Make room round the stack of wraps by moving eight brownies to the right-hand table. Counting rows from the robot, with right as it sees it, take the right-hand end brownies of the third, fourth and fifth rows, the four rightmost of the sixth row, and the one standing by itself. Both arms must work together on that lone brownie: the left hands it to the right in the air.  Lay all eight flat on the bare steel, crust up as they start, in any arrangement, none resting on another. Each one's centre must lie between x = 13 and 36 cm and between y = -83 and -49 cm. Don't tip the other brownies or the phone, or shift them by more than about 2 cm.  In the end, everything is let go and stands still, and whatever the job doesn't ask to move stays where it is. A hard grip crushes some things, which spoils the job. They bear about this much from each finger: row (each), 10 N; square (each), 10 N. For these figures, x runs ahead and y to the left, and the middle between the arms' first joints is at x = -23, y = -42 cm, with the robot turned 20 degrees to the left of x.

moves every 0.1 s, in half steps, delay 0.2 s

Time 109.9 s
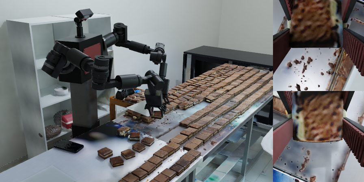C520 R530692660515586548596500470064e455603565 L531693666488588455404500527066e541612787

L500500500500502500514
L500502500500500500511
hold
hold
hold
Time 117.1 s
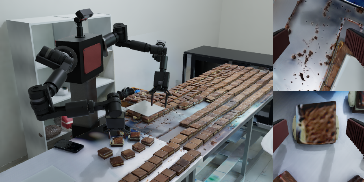C520 R471701609500586551600500499079e394630542 L532683670487588455404500528079e543608791

hold
hold
hold
hold
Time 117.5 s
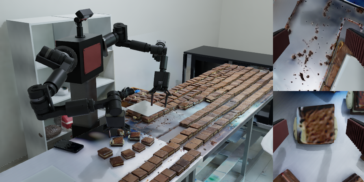C520 R472700608501586551600500499079e394629542 L532683670487588455404500528079e543608791

hold
hold
hold
hold
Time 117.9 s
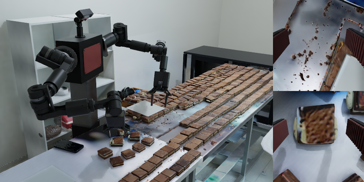C520 R471700608501586551600500499079e394629542 L532683670487588455404500528079e543608791

hold
hold
hold
hold
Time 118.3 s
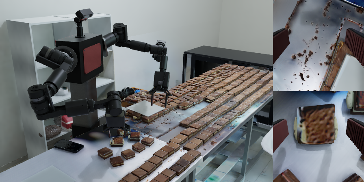C520 R471700608501586551600500499079e394629542 L532683670487588455404500528079e543608791

hold
hold
hold
hold
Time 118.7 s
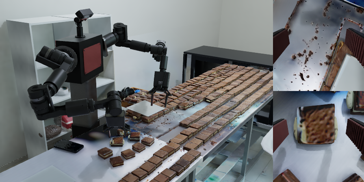C520 R471700608501586551600500499079e394629542 L532683670487588455404500528079e543608791

done
